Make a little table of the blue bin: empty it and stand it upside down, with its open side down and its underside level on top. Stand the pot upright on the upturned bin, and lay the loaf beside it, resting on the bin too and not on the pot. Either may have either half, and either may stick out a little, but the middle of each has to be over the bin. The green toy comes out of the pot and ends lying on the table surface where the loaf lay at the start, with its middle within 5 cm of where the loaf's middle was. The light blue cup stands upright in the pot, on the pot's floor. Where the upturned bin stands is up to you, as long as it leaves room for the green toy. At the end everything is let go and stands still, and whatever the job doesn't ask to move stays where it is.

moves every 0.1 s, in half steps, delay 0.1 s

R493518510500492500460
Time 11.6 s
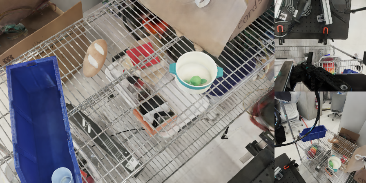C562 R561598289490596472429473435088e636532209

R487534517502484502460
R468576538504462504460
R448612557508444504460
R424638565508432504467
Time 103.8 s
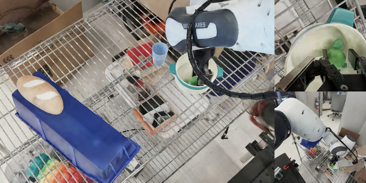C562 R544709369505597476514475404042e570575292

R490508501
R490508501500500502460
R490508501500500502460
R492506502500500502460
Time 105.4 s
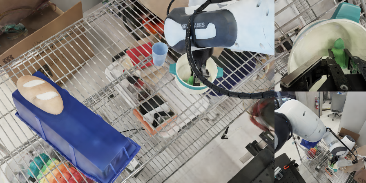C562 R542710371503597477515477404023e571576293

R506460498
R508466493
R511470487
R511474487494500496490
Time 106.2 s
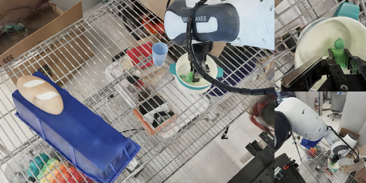C562 R541706372502597476515476404023e571575293

R507492490
R507498490
R504502492
R502504494
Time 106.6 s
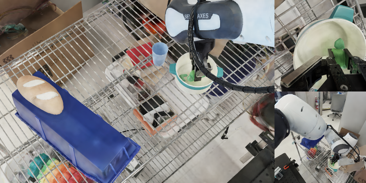C562 R542704371503597475515475404023e572573292

hold
hold
R498500506
R498500506
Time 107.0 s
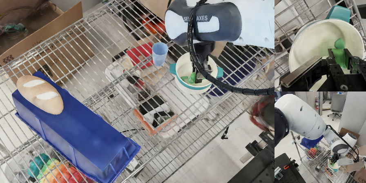C562 R542704370504597475515475404023e571573292

R500500506
R500502506
R500502504
R500502504
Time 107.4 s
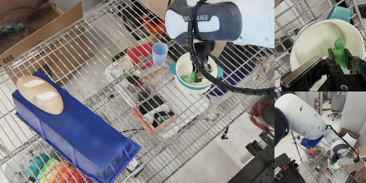C562 R542704371504597476514475404023e571573292

R500502502
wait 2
R498482506
R497462510
R481414523498510504490
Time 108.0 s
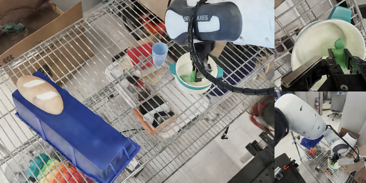C562 R542704371504597476514476404023e571572291

R466374532496520506490
R430372532493548512490
R398386530491570517490
R374414524491586523490
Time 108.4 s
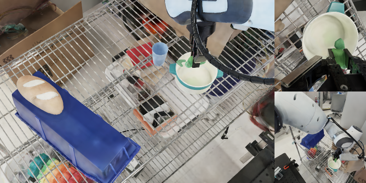C562 R537689376499598478501478402023e573568290

R364436522488594525490
R360454522488596527490
R356462523488596527490
R354476527490598527490
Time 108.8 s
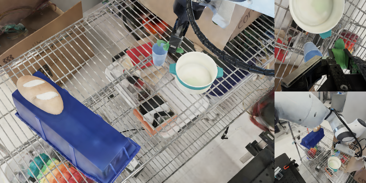C562 R520679380478596481460473412023e573567289

R354486529492598528490
R356504529492598526490
R358524527492598526490
R362548528492598526490
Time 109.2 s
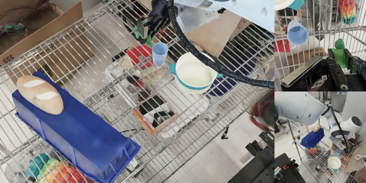C562 R500675384460592495427465442023e569568286

R362564530492598526490
R364576532492598526490
R361580538492598526490
R365594542494592526490
